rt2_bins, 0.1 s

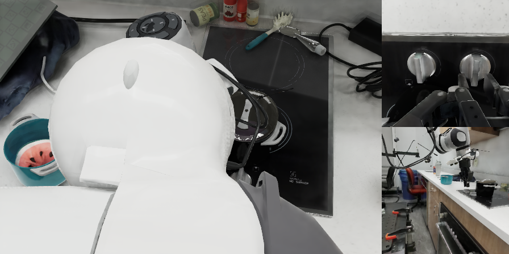R 576 34 53, 16 -13 -98, 3 99 -12, 26. Camera 70 -61 755, 63 14 -76, 18 -98 -3

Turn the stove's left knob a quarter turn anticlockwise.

0 128 128 126 128 128 128 181
